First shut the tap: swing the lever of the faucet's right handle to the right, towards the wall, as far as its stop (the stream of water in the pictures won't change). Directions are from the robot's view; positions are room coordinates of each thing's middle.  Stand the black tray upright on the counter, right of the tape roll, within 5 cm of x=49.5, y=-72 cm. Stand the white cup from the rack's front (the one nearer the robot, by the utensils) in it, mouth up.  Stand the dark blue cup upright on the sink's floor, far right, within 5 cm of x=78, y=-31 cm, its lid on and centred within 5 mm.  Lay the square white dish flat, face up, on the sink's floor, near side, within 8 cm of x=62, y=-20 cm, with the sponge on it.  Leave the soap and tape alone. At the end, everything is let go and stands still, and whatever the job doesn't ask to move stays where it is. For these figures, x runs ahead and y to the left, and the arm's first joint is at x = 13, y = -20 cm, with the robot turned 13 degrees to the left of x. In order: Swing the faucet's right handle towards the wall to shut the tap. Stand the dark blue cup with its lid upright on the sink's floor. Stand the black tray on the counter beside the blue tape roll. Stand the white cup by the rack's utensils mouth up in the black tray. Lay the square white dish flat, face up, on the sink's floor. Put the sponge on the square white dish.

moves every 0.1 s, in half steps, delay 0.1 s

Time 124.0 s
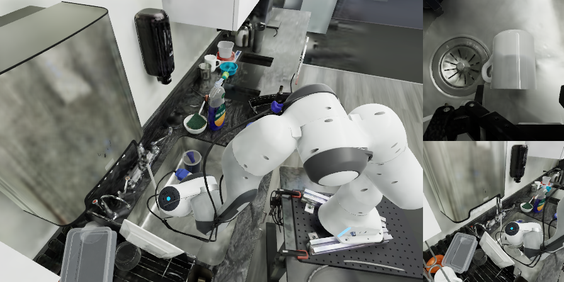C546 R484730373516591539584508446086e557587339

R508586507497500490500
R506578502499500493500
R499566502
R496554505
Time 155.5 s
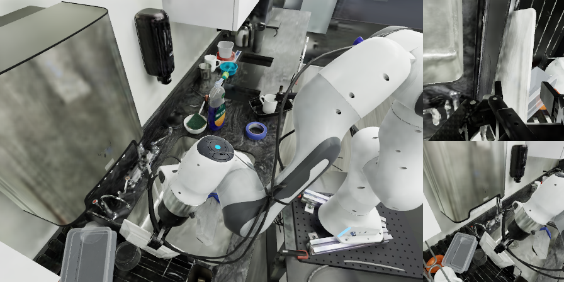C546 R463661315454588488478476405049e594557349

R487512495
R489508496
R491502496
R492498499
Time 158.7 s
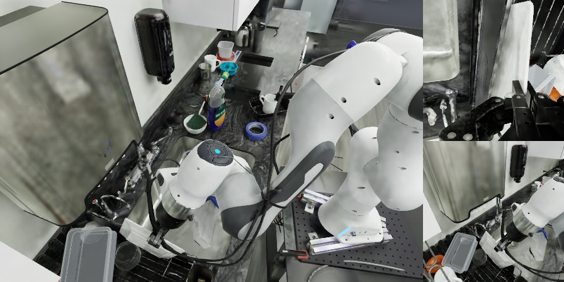C546 R462661314452587487479474406008e595557349

R534342490
R525362493
R520352493
R517350494
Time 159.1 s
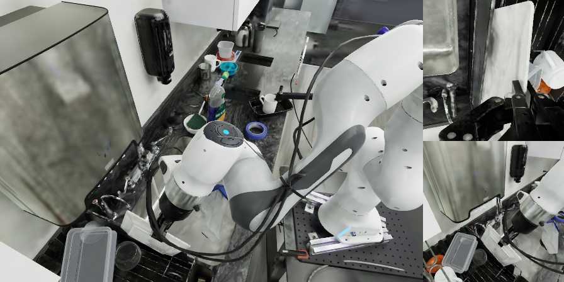C546 R468645312453587487479475405008e605554349

R507354499504502495493
R501354503506502490493
R480406513512502477493
R457460522518504466492
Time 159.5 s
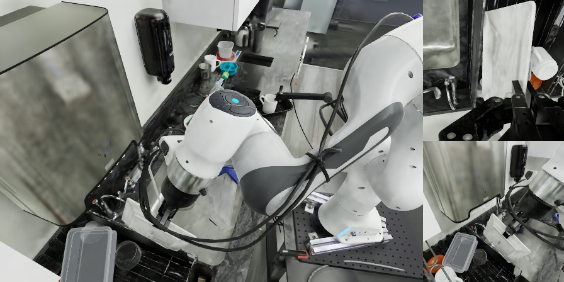C546 R472628311459590489478478405008e611552349

R439516534523506460493
R415550530523508460493
R412544516516510472493
R412552516516510476493
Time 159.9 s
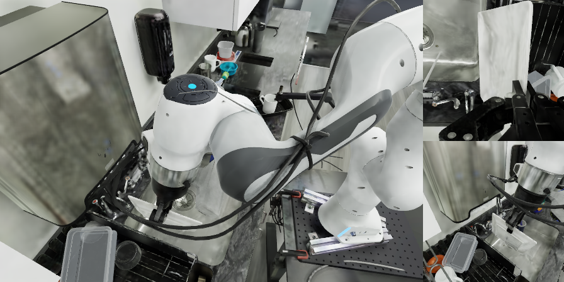C546 R471634317481598500476495403007e602555349

R418552521518510477493
R431542522517510479493
R438548527519510480493
R444554532520510482493
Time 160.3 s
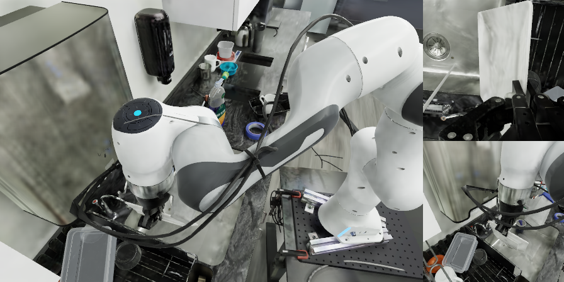C546 R467644322495600508475507403007e587560349

R451562536523512481493
R454544523518510488493
R460544525516510491493
R468546532518510492493
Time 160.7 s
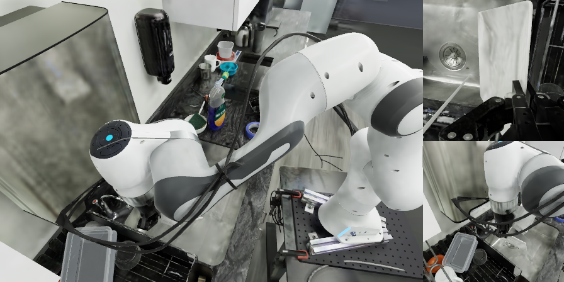C546 R467655328506599516475517405007e578565348

R477552542521510491493
R476540533519510497493
R480542535518508499493
R486546540520508499493
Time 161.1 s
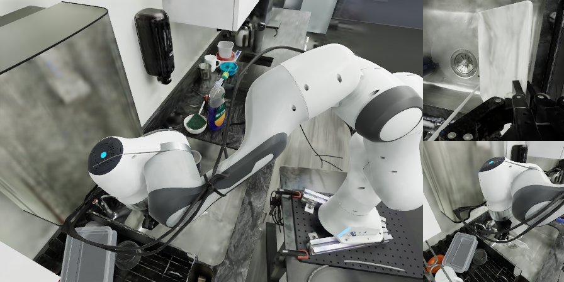C546 R468663334513597522475525406007e573568348

R494554547522508498493
R493542538519508501493
R499546540519508501493
R502548544518506503493
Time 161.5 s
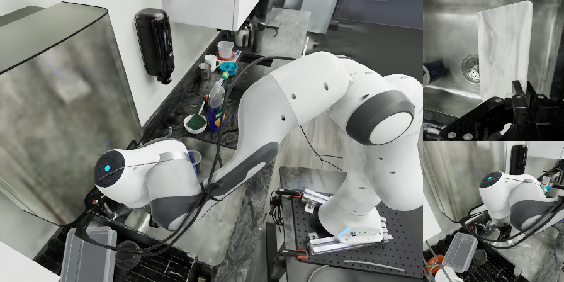C546 R471671341518594529476533409007e571570348

R506554550520506504493
R498544538517504507493
R500546539516504509493
R503548542518504509493
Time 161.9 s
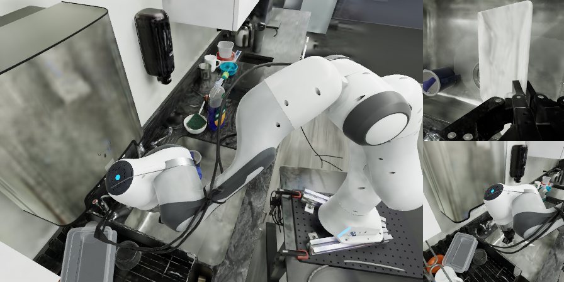C546 R476679348522591534476539411007e571570348

R509554549520504508493
R501542539516504509493
R503544540516504509493
R504546543517502511493
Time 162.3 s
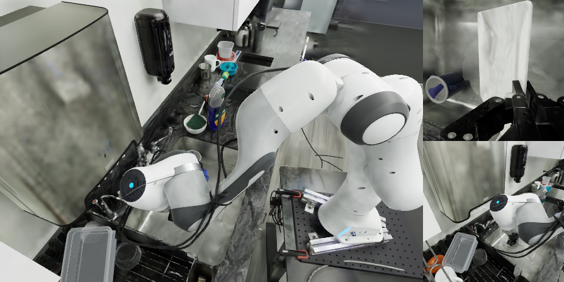C546 R481687355523589539476544414007e571570349

R510552549520502510493
R502540538515502510493
R506542539515502510493
R505544541517502511493
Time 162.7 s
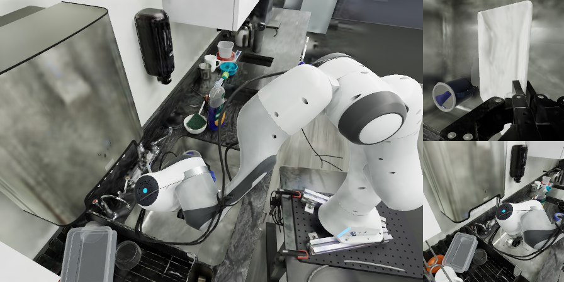C546 R487695362524586544476549416007e571570350

R509552549519502512493
R502542538515502510493
R502546538515500510493
R503550540515500510493
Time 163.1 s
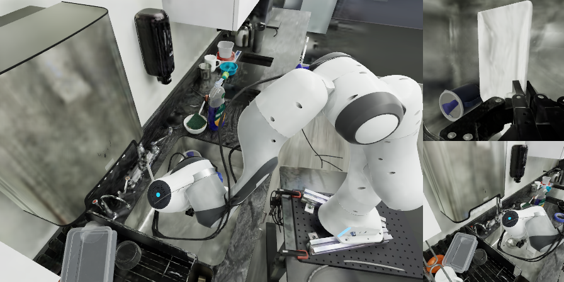C546 R493702370525584549475554420007e570571350

R507556546518500509493
R499546534515500510493
R497552533515500510493
R495558535515500510493
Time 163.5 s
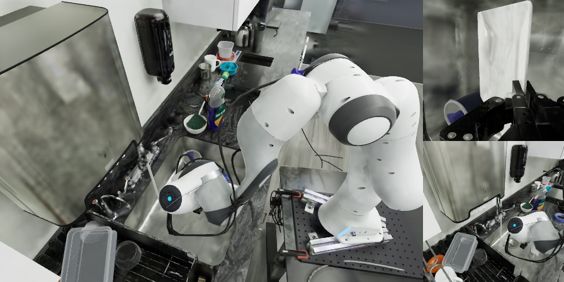C546 R498710376525581553476559423007e568573351

R499568540516500509493
R492556531514498508493
R488566525512498509493
R481574520512498509493
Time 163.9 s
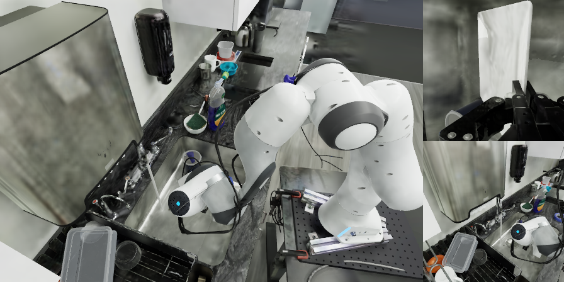C546 R503718382526578557476562425007e564576351

R477568514511498511493
R474570511509498510493
R469570507509498510493
R462562502507498509493
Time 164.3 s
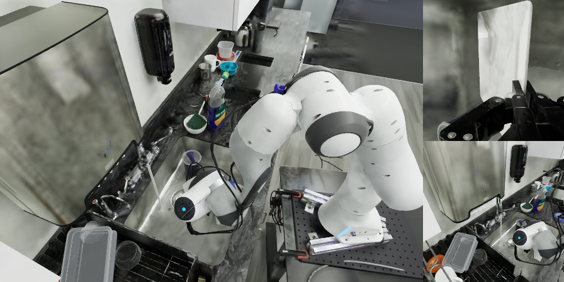C546 R506728385526577558477564426007e560581350

R457556500507498509493
R453538499507498509493
R453524499506498511493
R452522496506498511514
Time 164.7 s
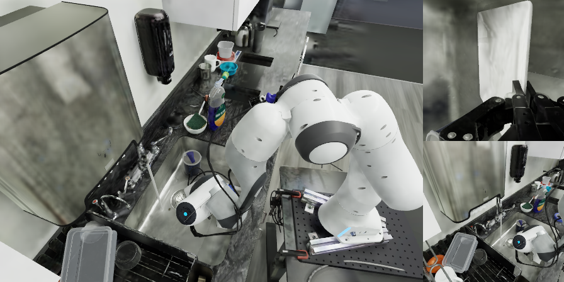C546 R506734385527577559477564427007e557585350

R455526493506498511505
R455534488506498511515
R458542487506498511506
R458546487505498509519
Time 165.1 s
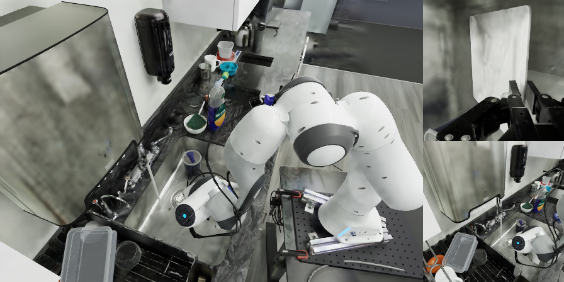C546 R505735384526576559476564427023e556586349

R458548486505498509511
R458550486504500510516
R459552484504500510507
R461546484504500510506
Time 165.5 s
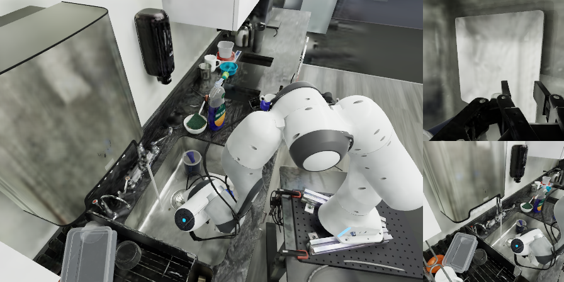C546 R504738383526576560477565428041e554589348

R461544484503500510500
R461542484503498510500
R461542484503500510500
R462544483502500512500
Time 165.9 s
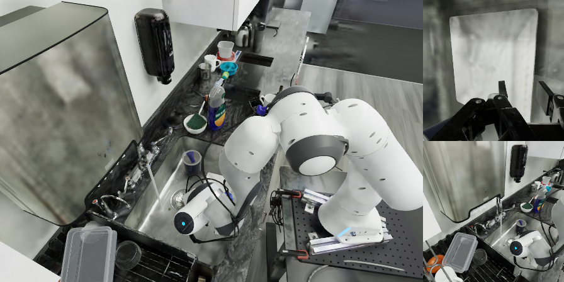C546 R504741383526575560477565428040e553592348

R462544483502500512500
R462546481502500512500
R464540483503500510500
R465536484503500510500
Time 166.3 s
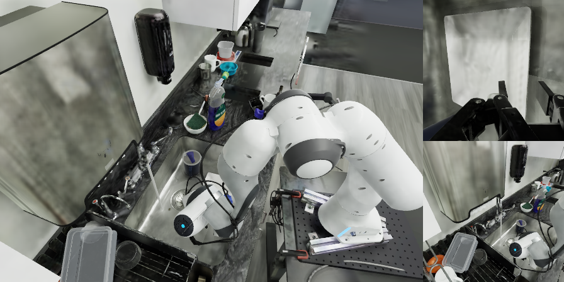C546 R503743382526575560477565428040e552594347

R465532486501500509500
R467528487501500509500
R468526487501500509500
R468526487501500509500
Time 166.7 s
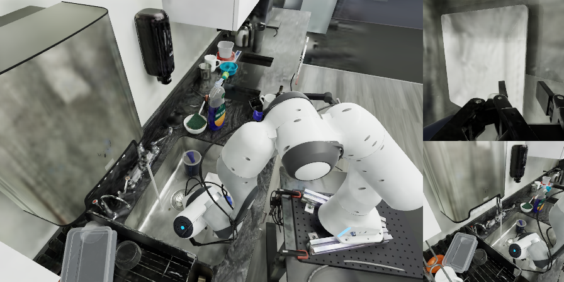C546 R502744382526575560476565428040e551595347

R472524489501500509500
R481520493501498507500
R489512496
R496504500
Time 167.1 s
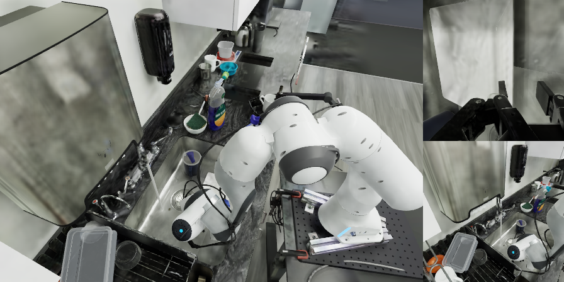C546 R499748380523576561474565428040e550597346

R499496502
R501492503
R501492503
R503492503
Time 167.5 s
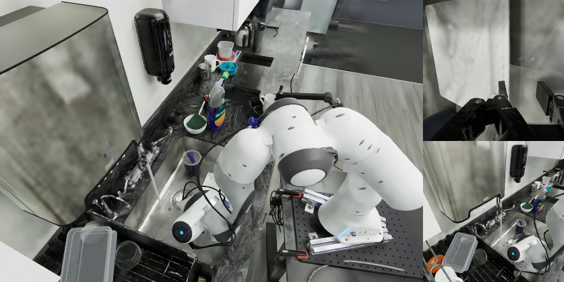C546 R498748380522576561474565429040e549598346

R504492501
R504492501
R504494501
R504494500
R504496500
R506496500
R506498500
